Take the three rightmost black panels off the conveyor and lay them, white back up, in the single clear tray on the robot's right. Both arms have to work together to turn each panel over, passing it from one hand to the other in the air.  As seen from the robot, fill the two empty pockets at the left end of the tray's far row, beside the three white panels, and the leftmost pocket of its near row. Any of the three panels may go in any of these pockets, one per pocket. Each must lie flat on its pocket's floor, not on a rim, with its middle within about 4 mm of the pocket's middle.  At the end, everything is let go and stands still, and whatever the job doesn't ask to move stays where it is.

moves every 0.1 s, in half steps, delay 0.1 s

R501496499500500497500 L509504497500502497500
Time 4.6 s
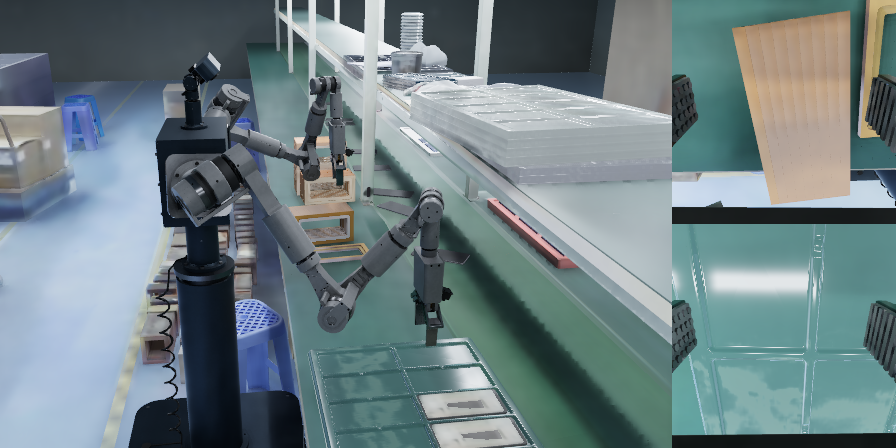C520 R550687587501600502515502401082e502658579 L500658791502600497514497401082e474640815

R504494499 L521506491500504492500
R507488499500500492500 L537510487500506486500e482488534
R510482496502500487500 L551514484502508482500e478488538
R511474495502502484500 L565522487505508476500
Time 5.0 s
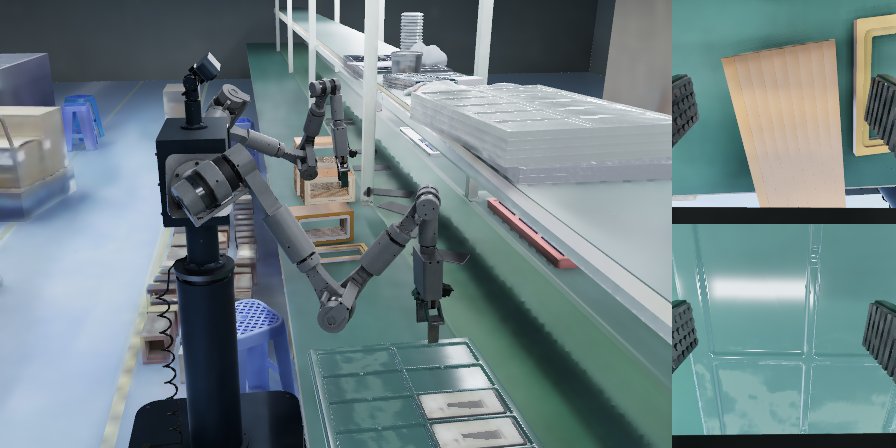C520 R552684587507600503516502401082e502658578 L508660790513599498511497401082e471640819

R513472493502502482500 L580528476503510472500
R516472493502500482500 L597534471503514466500
R514474495502502484500 L612540464504518460500
R514474495500502483500 L611544457502518465500
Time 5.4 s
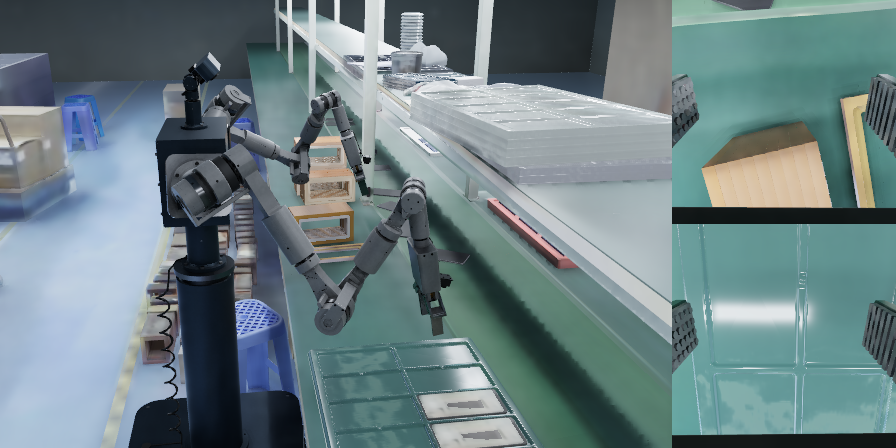C520 R554678586518598504515501401082e502659577 L526665785535594498502498400082e466643821

R516472493502500482500e498502480 L607546450502518470500
R513474493502500484500e499502476 L600546442500520477500
R511478492500502486500 L593544438499522484500
R509484495502502490500 L589542434497522489500
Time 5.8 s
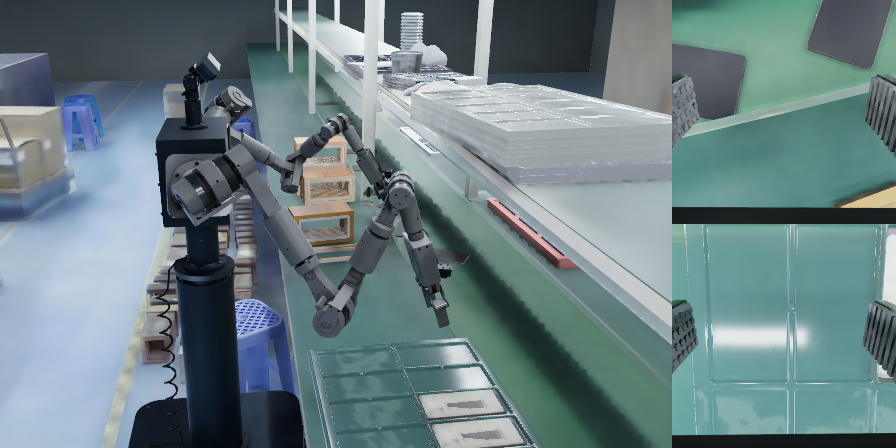C520 R557672585530595505515501401082e502659573 L549675775553584493487500401082e462649818

R503492489497500494500 L586542428497522491500
R501498496e501490449 L583538428499520493500
R500502494 L581534431499520493500
L565526443497516494500
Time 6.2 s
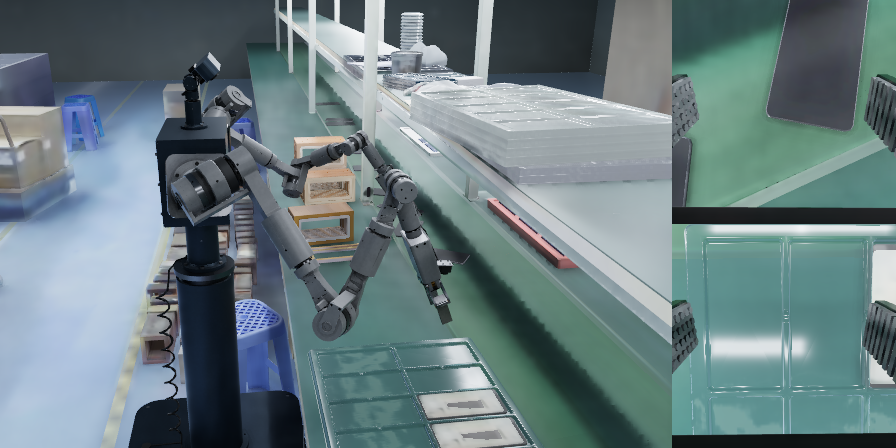C520 R558671583534594505515500401082e503656560 L567684762557581484472500404082e466651811

L550520454499512496500
L535512467500510497500
L519506476499506499500
Re500496486 L509500486
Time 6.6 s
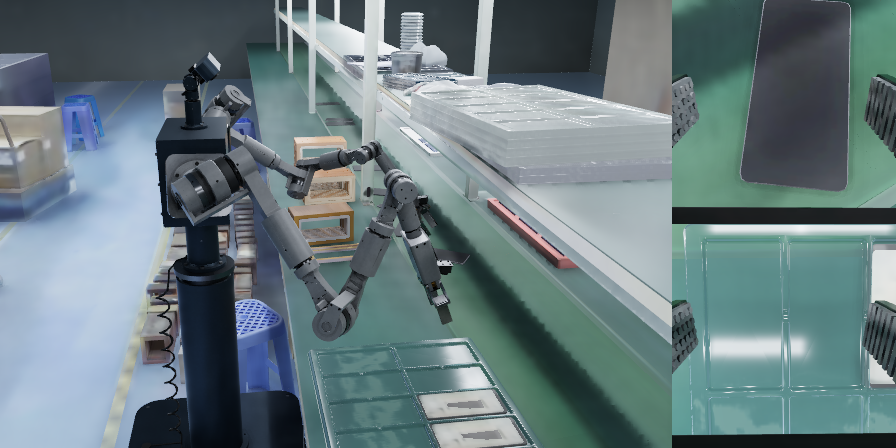C520 R558671583534594505514500401082e502657560 L577688755557579479465501406082e470650805

Re500496486 L504498490
L503496492
L502496493
L502496493
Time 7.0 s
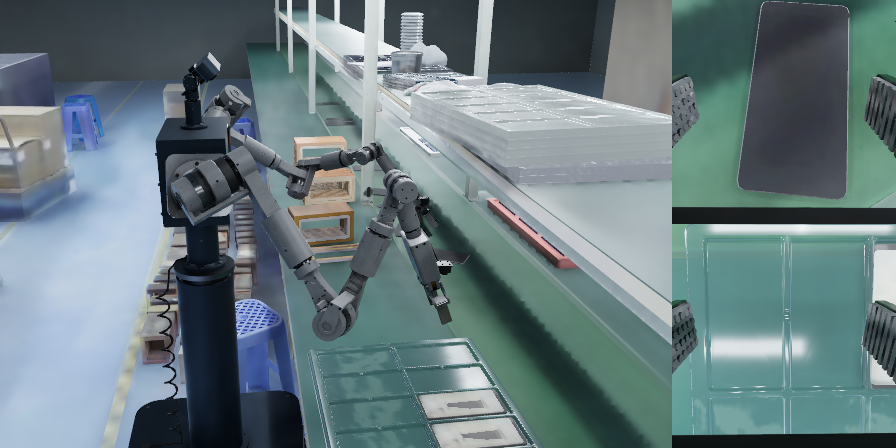C520 R558671584534594505515499401082e502656559 L577689754557579479464501407082e471650805

L502496493
L501498496
hold
hold
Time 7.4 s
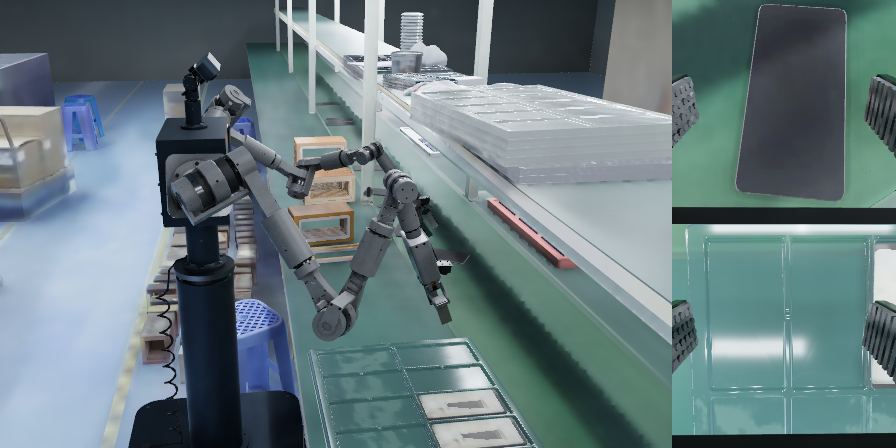C520 R558671584534594505514500401082e502656559 L577688754557579478464500407082e472650804

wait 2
L507510493503502506500
L513520485504506513500
L525530471505510520500
L535540464507510527500
L529530467505508523500
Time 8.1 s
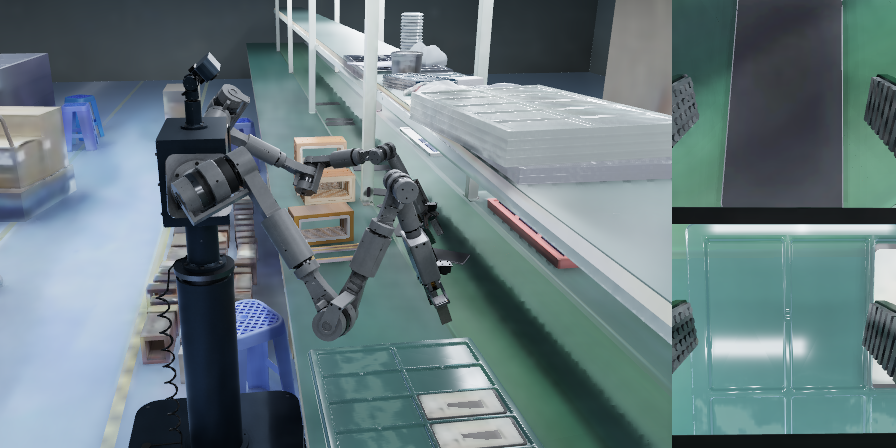C520 R558671584534594505514500401082e502656559 L581695749546586478459499409082e479645798

L523518475504506516500
L513508488501504507500
L503500494
hold
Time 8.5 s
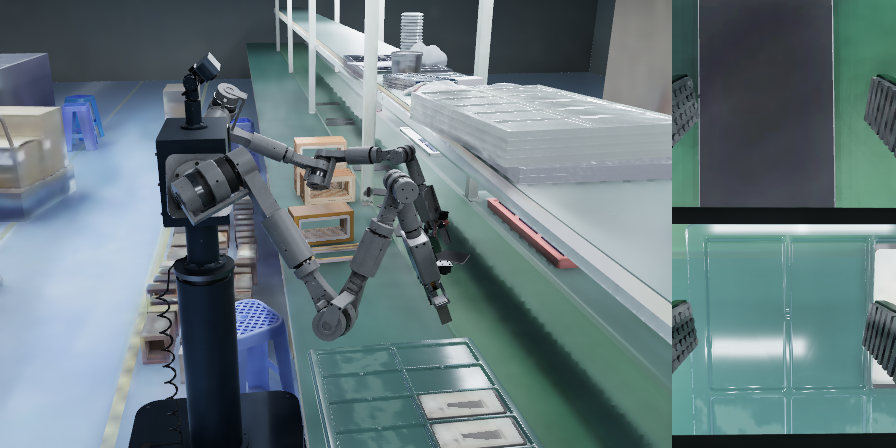C520 R558671584534594505514500401082e502656559 L584699745536591478455496411082e487637788

hold
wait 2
L503510506
L505520511499498501500
L503522509
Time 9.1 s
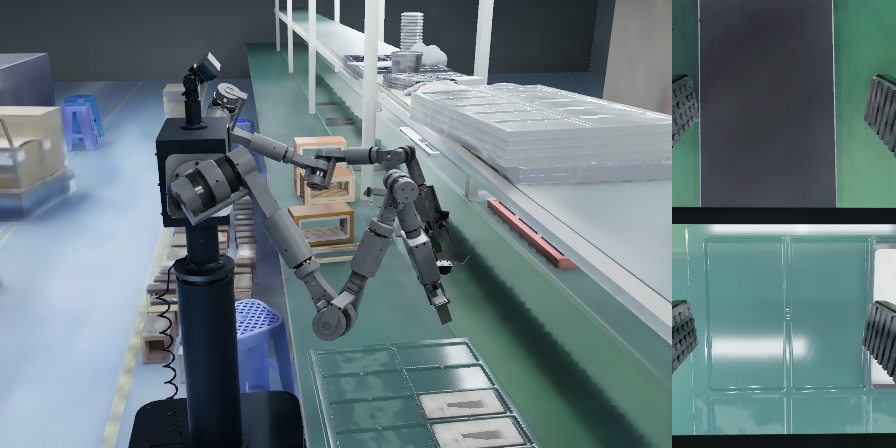C520 R558671584534594505514500401082e502656559 L585700746536591478455496411082e487637788

L501520501
L499516499499500501500
L499514501
L499510499496500501500
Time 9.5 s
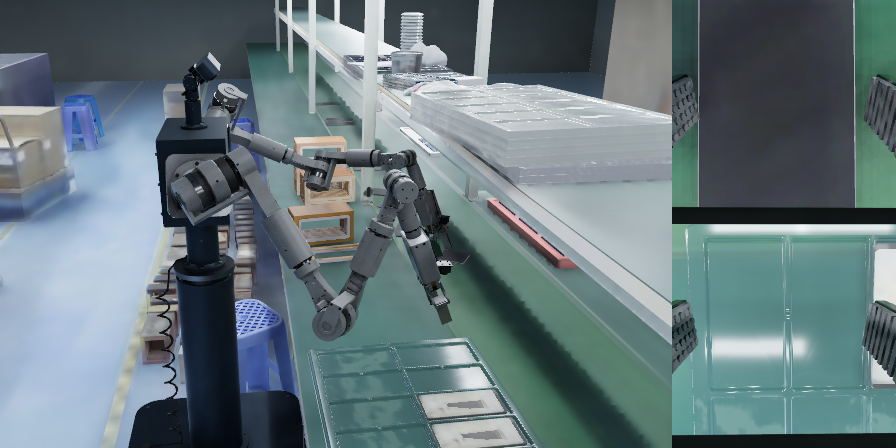C520 R558671584534594505514500401082e502656559 L585703747536591478456495410082e487638787

L499506496
L499504496
L496504493499500501500
L496502493
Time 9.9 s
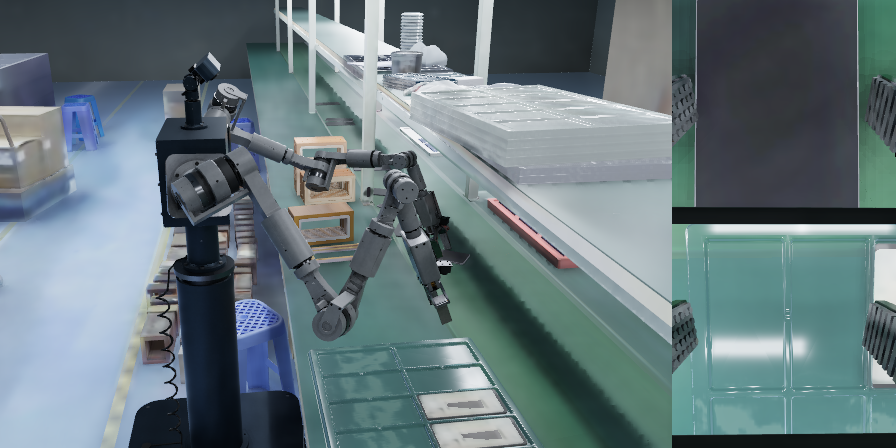C520 R558671584534594505514500401082e502656559 L585704746535590476456493410082e487638787

L496502493
L497502494
L497502497
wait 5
L500500500507500496500
L501498501517500492500
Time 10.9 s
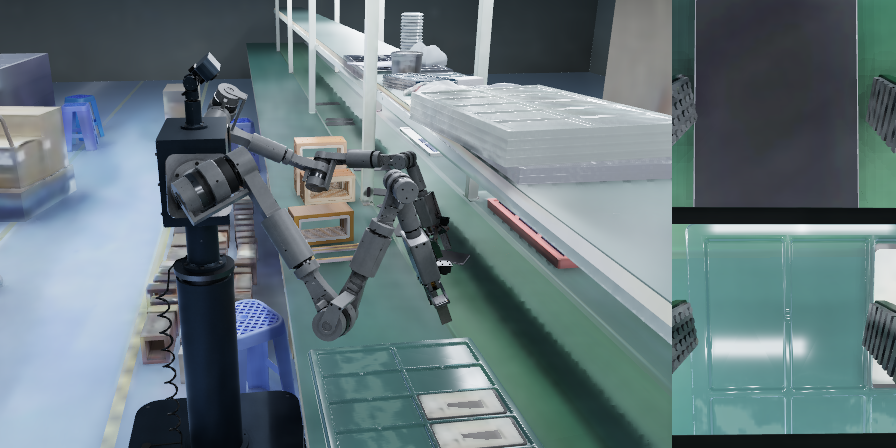C520 R558671584534594505514500401082e502656559 L585704746536590477456494410083e486639787

L501500504516500493500
L503502509510500496500
L503502511
L505500511
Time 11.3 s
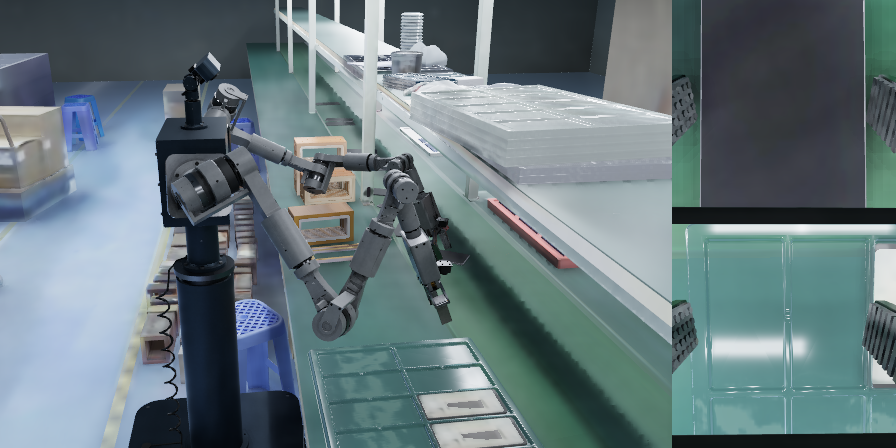C520 R558671584534594505514500401082e502656559 L585704746539591484456503410083e486640786

L505500511
L505500511
L505500511
L507498513
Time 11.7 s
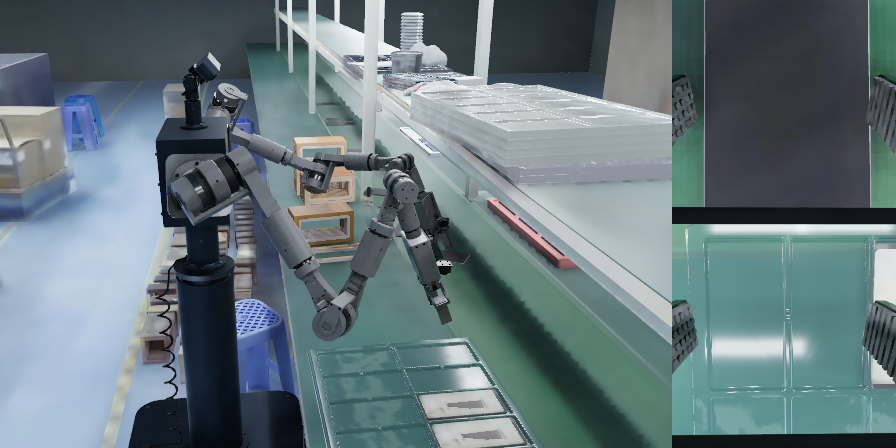C520 R558671584534594505514500401082e502656559 L586704747539591484456503410083e486639787

L504500510497500500500
L501502504496500501500
L500502503
L501502501497500503500
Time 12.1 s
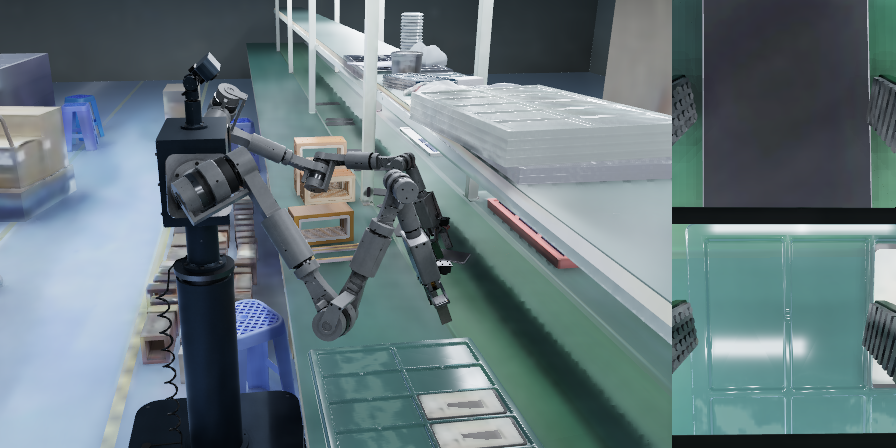C520 R558671584534594505514500401082e502656559 L587705748539591482457501410083e486639787

hold
hold
L501502501500500500495
L500502503500500500495
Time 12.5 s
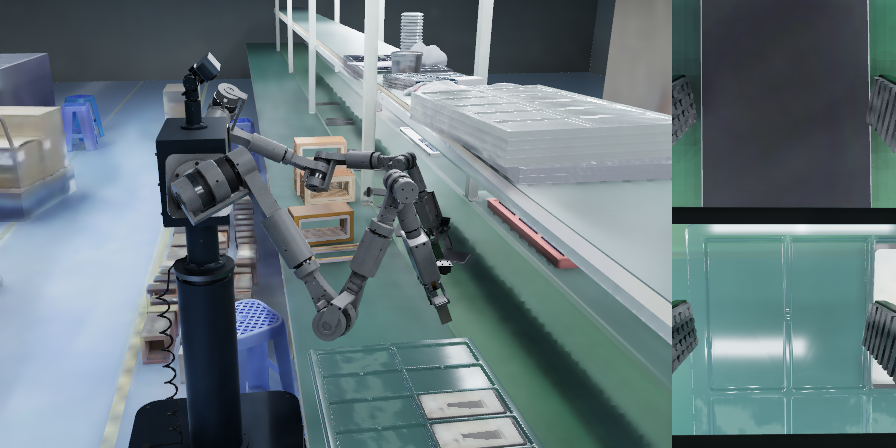C520 R558671584534594505514500401082e502656559 L587705748538591481456499410083e487638787

L499500501500500500490
L500500500500500500492
L501500501500500500492
L500500503500500500492
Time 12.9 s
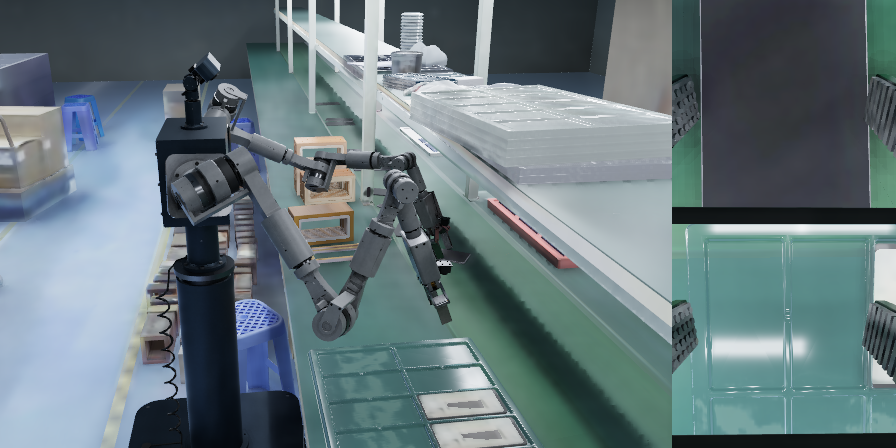C520 R558671584534594505514500401082e502656559 L587705748538591481456500410081e487638787

L501496501
L501492501
L501488501
L500486503500500500495
L500490500500500500495
L501496499500500500495
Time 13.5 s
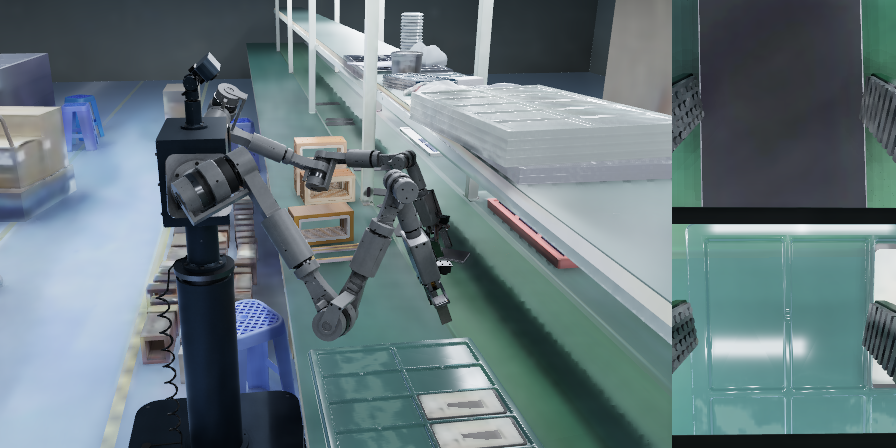C520 R558671584534594505514500401082e502656559 L586703749537591482456500410078e487638788

L500498500500500500505
hold
hold
hold
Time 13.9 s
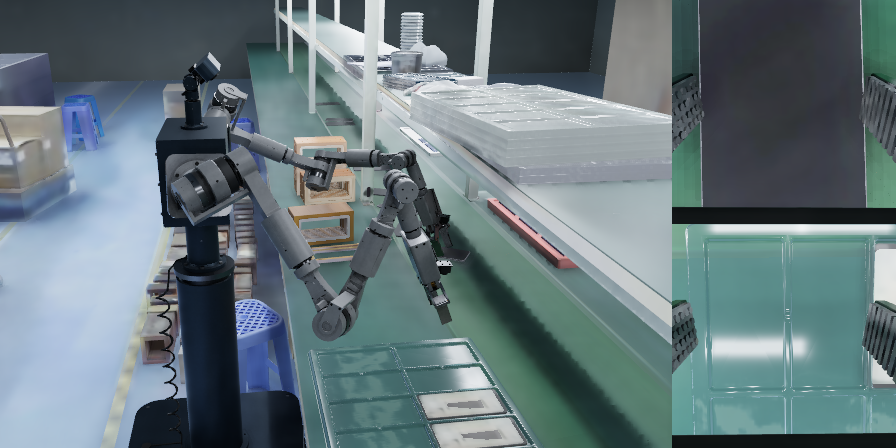C520 R558671584534594505514500401082e503656558 L586703749537591482456500410078e487638788

hold
R493494510501502501500 L500496500
R488490520504502501500 L500492500
R480480536507504504500 L502480490496500499500
R469474546507508507500 L502470482493498498500
R458462571510510507500e545420443 L502458459486494497500
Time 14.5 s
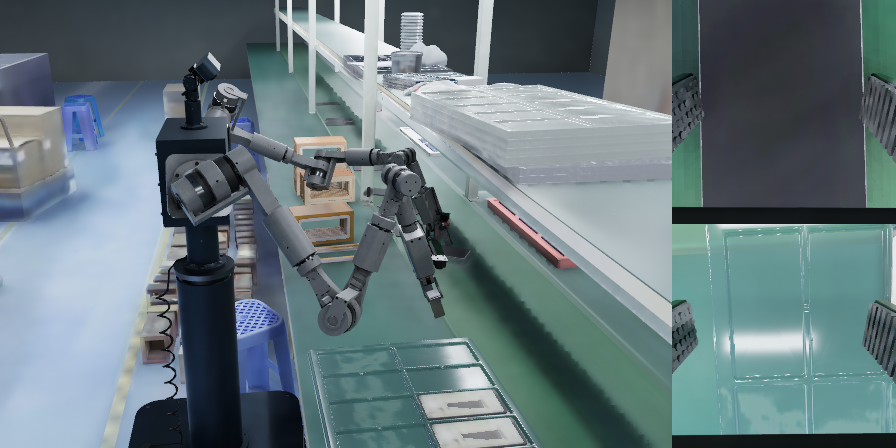C520 R554668590531595508510505401082e506651555 L586700748538591481457499410078e487637788

R446454588514512509500e555398442 L503450436479492495500
R442450584513512510500 L503446411470488495500
R449446580514512509500e548422515 L502442393465486495500
R453430575521516510500 L498442385462486495500
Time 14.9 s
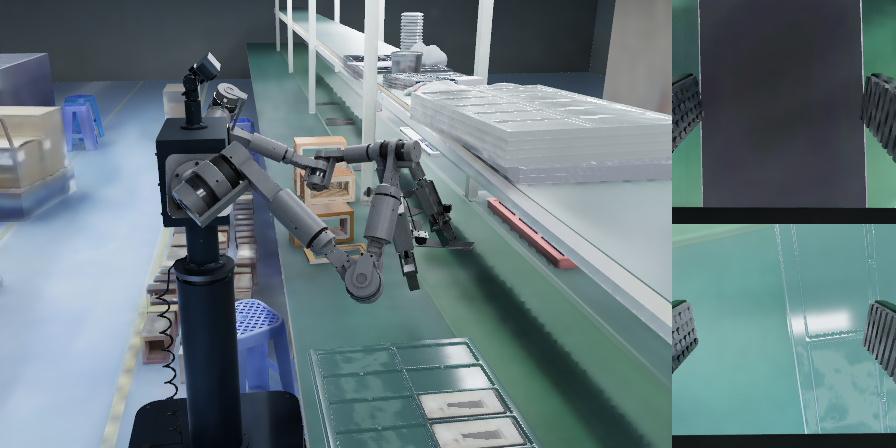C520 R543659608524596515499516401082e515634549 L587689733543584468464484408078e487638787

R458416566525520512500e533466560 L497442384462486495500
R466404560534522512500 L481442388466492499500
R474394548537524512500 L465442392467496504500
R482408531531520509500 L452444404472500508500
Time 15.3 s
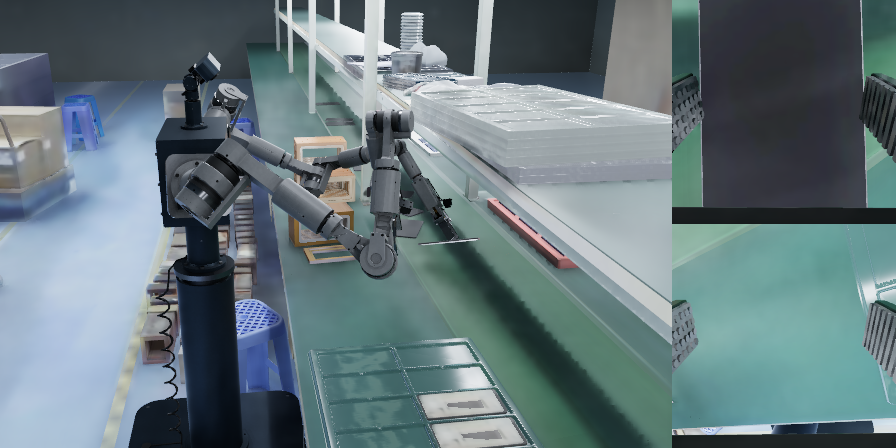C520 R534641621519593532481535408082e522626558 L585676709548573451472460413078e485643781

R488424520527516508500 L441448415477506511500
R493448513518512505500 L429442415477508514500
R496466510511506503500 L420438414478510515500
R499484504507502502500 L420438414478512515500
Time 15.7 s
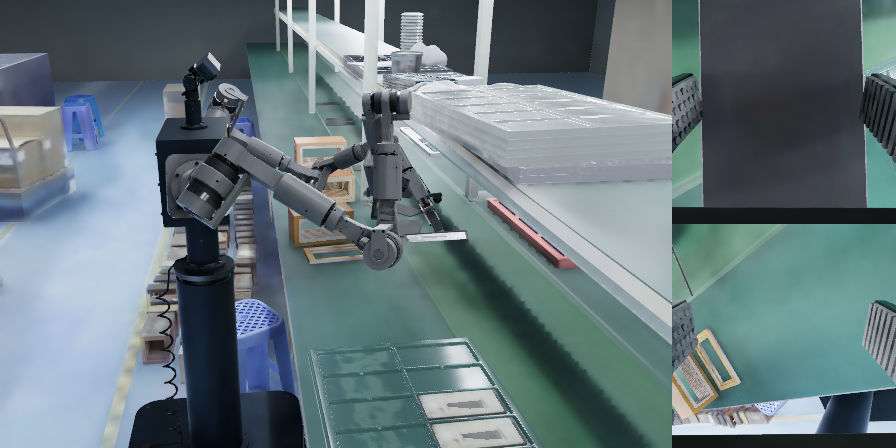C520 R532627625519587545469549418082e525621563 L571665690539567437474442423078e484645776

R500496500 L420438414477512517500
L418438412477512517500e505494485
Re500492486 L420438414478512515500e504492487
Re502490484 L421442418480510514500
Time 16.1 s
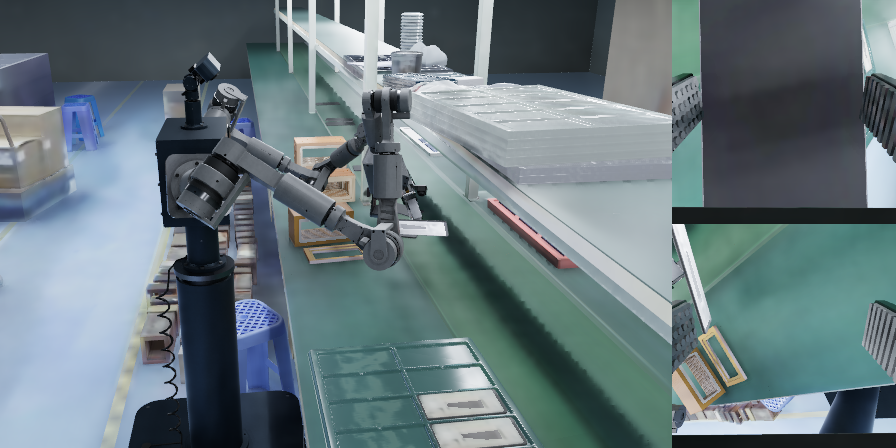C520 R532625626519586547468551420082e525621563 L554652672525559423476427436078e485645771

L422440419478510515500
L432450429483510514500
L445458442486508511500e506490494
L461472460490506507500e508488511
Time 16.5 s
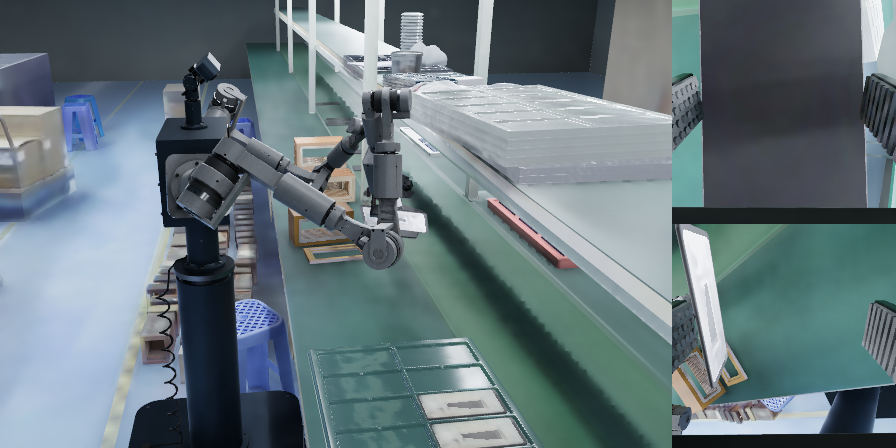C520 R532625625519586547468550420082e525620562 L538640655514549414481416449078e485645766

L479486481496502504500
L492492491
L497498497
hold
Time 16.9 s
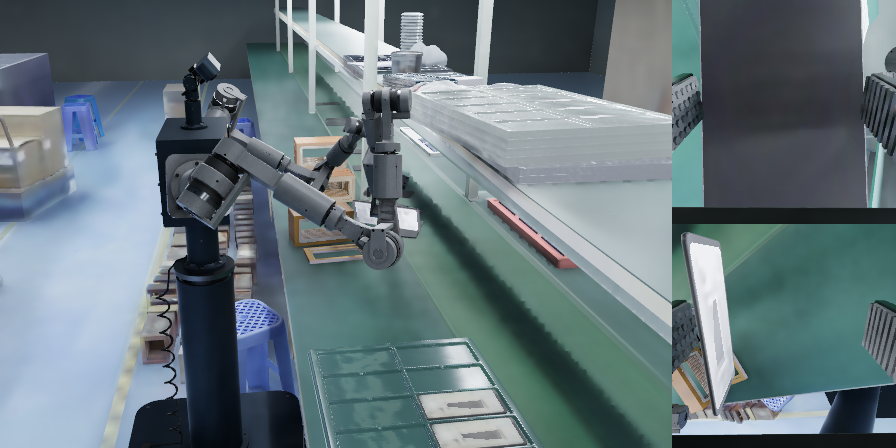C520 R532625626519586547468551420082e525620562 L534638652511546412482414452078e485643766

hold
R504500507499500501460
R505500514499500501460
R512498533500498500460
R519498546501498501468
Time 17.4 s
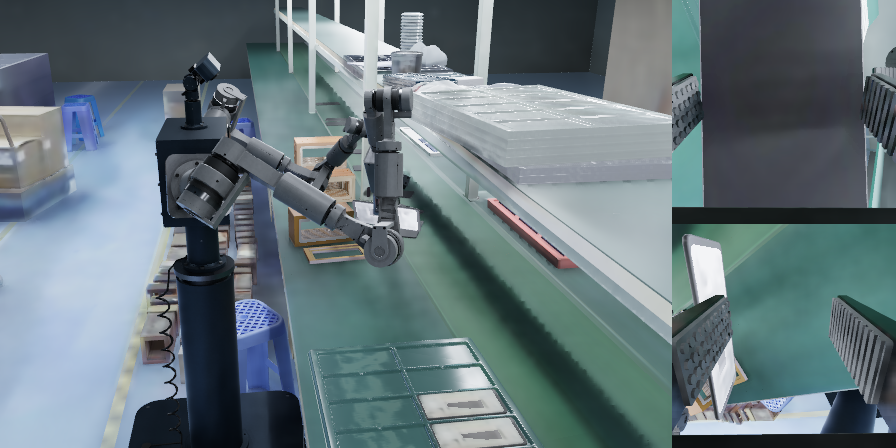C520 R533625629518587546468550419032e526620564 L534638652511546412482414452078e485643766

R520498550501498501488
R522500551501496501500
R519502548
R516506546
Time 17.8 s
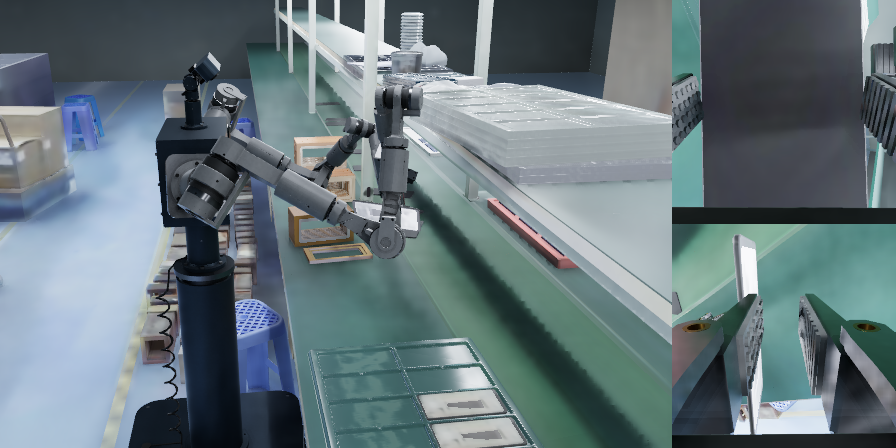C520 R537625638517586547469550419020e526619568 L534638651511546412482414452078e485643766

R512512536
R507518527
R504518516
R503518511
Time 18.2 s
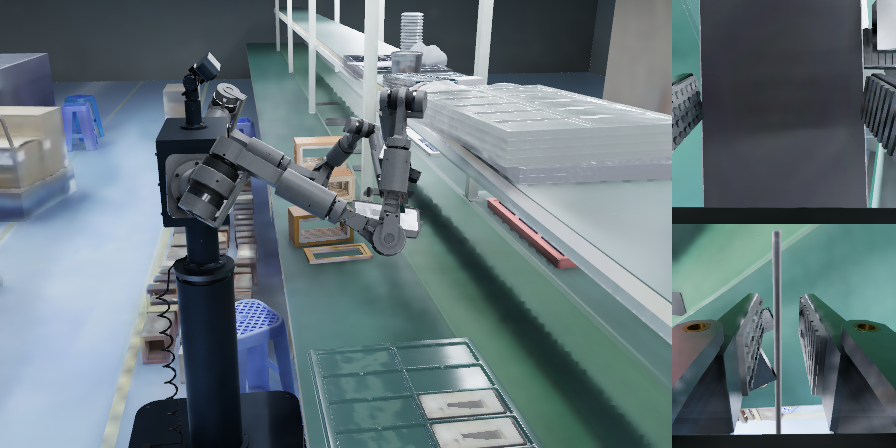C520 R540628645517586548469550419020e526620572 L534638651511546412482414452078e485644766

R503512506499500501481
R500506503499500501481
R500502500500500500490
hold
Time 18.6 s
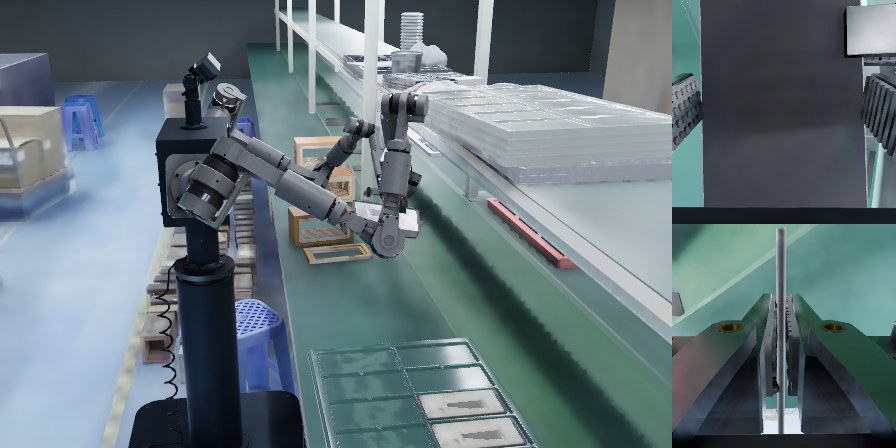C520 R540630646516587547469550419004e526621573 L534638651511546412482414452078e485644766

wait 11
L500498500500500500514
hold
L503496506
L505492511e512482530
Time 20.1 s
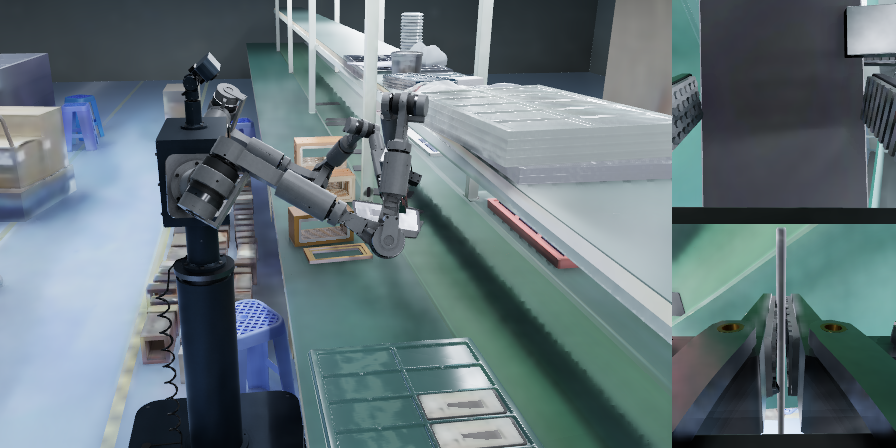C520 R540630646516586548468550420004e525622573 L534638652511546412482414452079e486643767

L512484527e516474543
R499502499 L519480543
R496512484492496500497 L534488559504494496500
R493524470483492500497 L545498573507488496500
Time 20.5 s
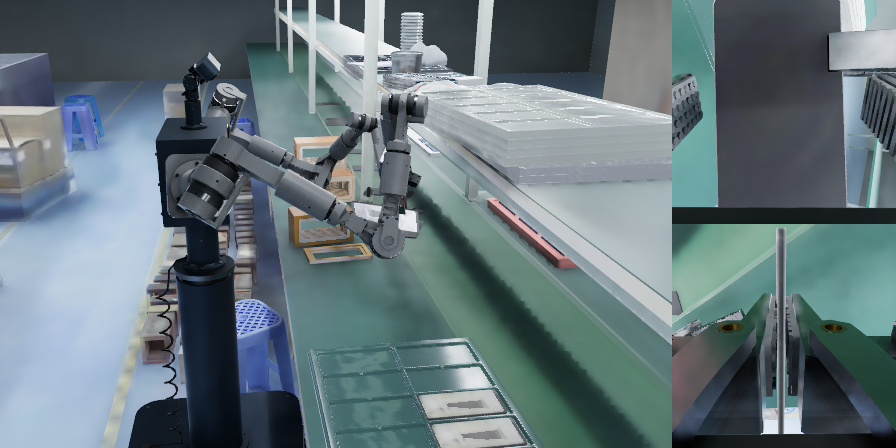C520 R540631646516587546469549418004e525622572 L537634658511546412482414452079e488640774

R490542446472488497496 L561518586514480495500
R487556429462484495496 L570534593519474493500
R485564418455482496496 L573544596519472493500
R483570411452480496496 L576548599519470493500
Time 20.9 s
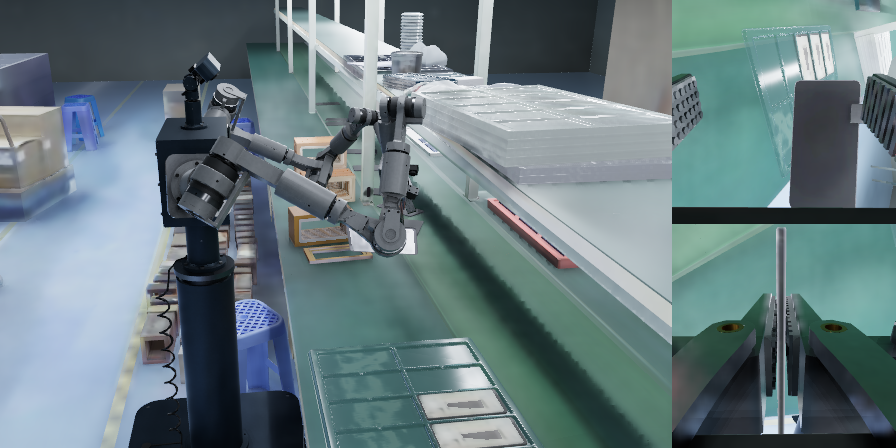C520 R537641633514596526479528406004e526620569 L551638676527554420487420441079e488638783

R483574405449478496496 L576550599521470493500
R485576401443478496496 L575550598521470493500
R496566407443480499496 L575550598520470492500
R507558415445482500496 L575550598521472493500
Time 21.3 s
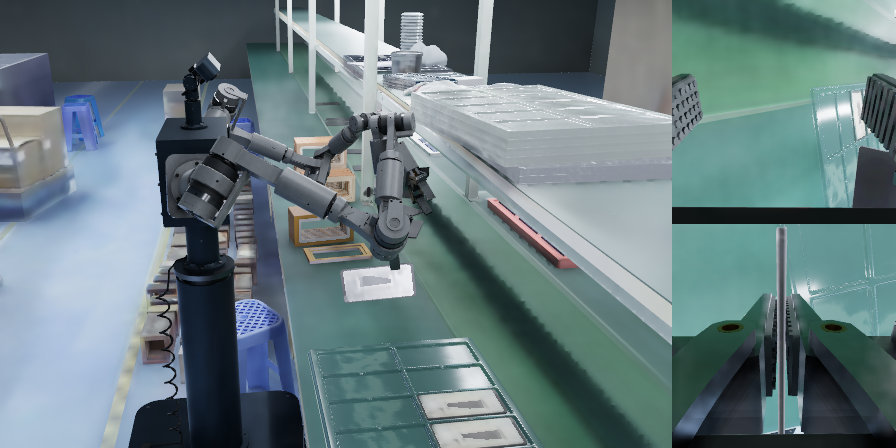C520 R534657613515598489496489401004e525619565 L567648697547563438498430428079e486638790

R526550420443486502496 L575550598520472495500
R538546422438488504496 L575548598519470493500
R552542430441492505496 L573552599521470493500
R562542438446494505496 L573550599521470493500
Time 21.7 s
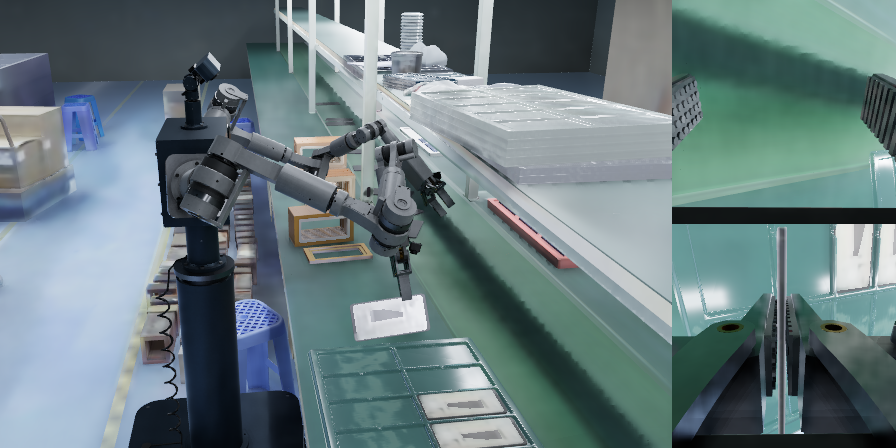C520 R541668595516585449506448415004e526616567 L584659719562568460512442420079e485638793

R568540443457498505496 L573548596521470493500
R569540450466500502496 L572550595521472493500
R574542456474502502496 L552546597520470498500
R579544460480504502496 L532542600518466502500
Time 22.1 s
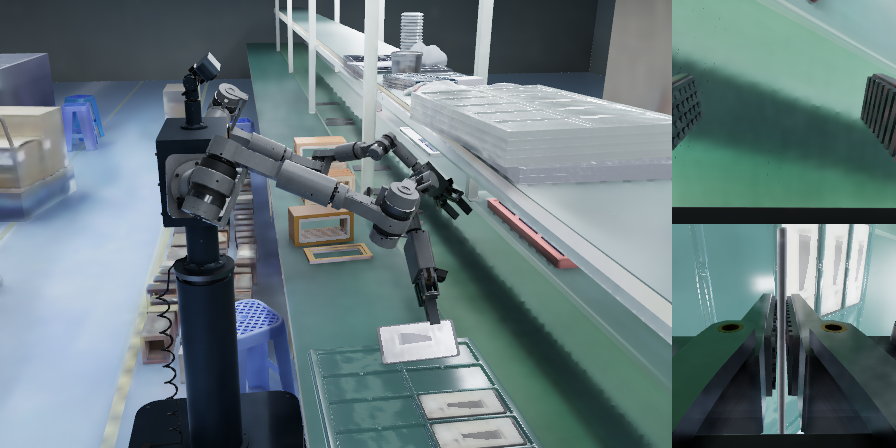C520 R556677583515566427509425434004e526615574 L599669741571569486529454416079e485639792

R567534469486506500496 L495536599515462507500
R550528477490504501496 L464532598515458513500
R533520485493502501496 L440528599514456517500
R520514489494502500496 L426526599512454519500
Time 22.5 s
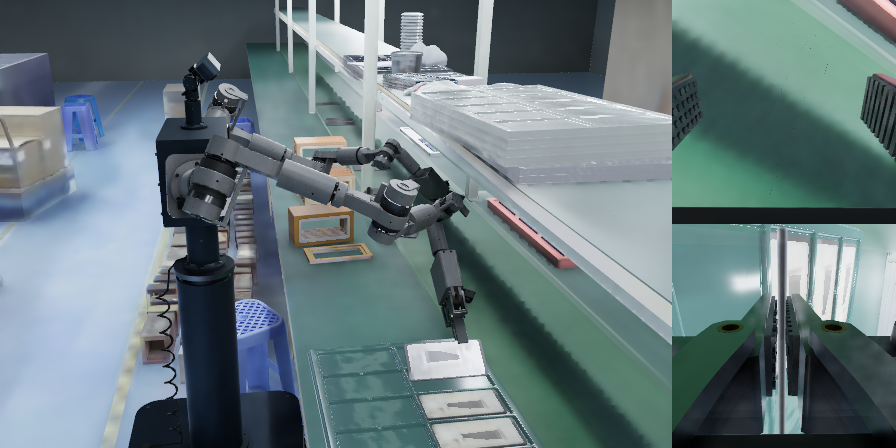C520 R570684577512559420508419442004e526616581 L595677763565574516556467424079e485639790

R510506496 L425524600512454519500e500506486
L425524600514452520500
L423526599511452520500
L422524598511454520500
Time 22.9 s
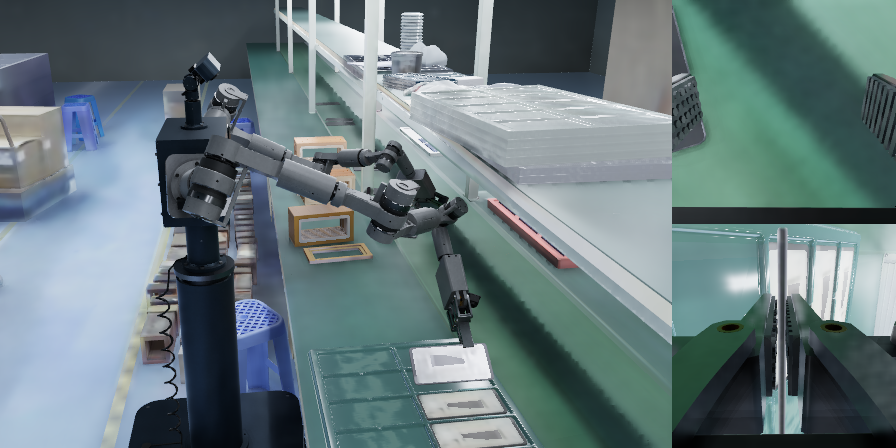C520 R572685576512558419508418443004e525617584 L578682785543579544584484448079e486639788

L430520589511458517500
L442516578510464516500
L459512553507476510500
L474506533506484506500
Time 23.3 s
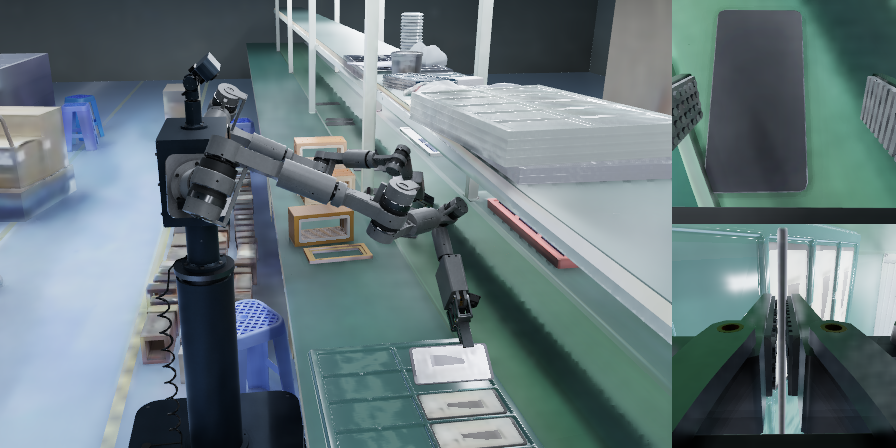C520 R572685576512558419508418443004e525617584 L564686803518579559596498474079e487638787

L487504515501492504500
L497500503
hold
hold
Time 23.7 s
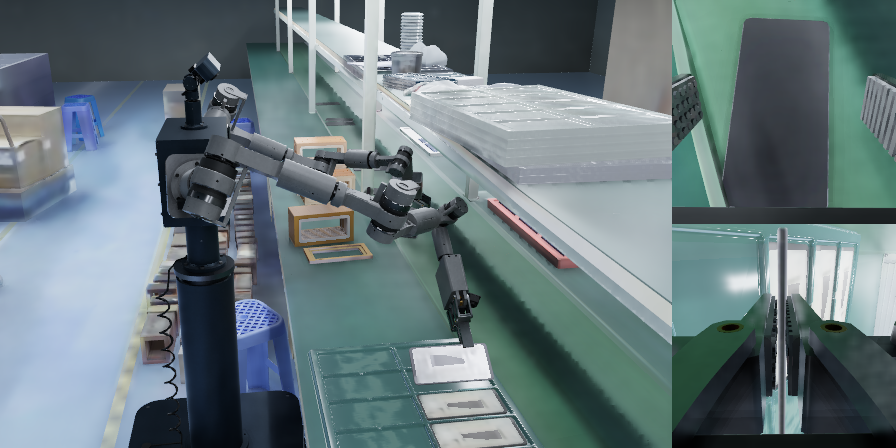C520 R572685576512558419508418443004e525617584 L562687806513579561598500479079e487637787

hold
R500508500 L500510506496502501500
R500516500 L500520514490504504500
R500522500 L499540528479506509500
R500524500 L499556540471506514500
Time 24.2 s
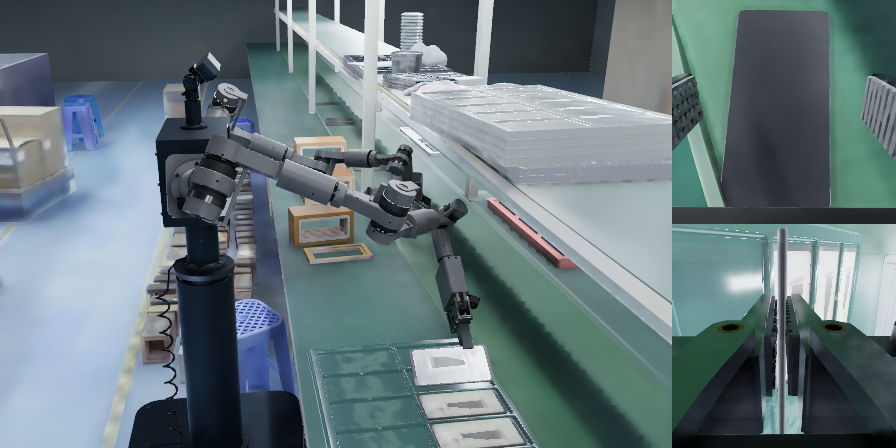C520 R572687576512558419508418443004e525618585 L563692808512584553597502475079e486637790

R499518501 L496544537479504509500
R497512500 L497526523486502505500
R500506500500500500517 L498512510493502504500
R500502500500500503517
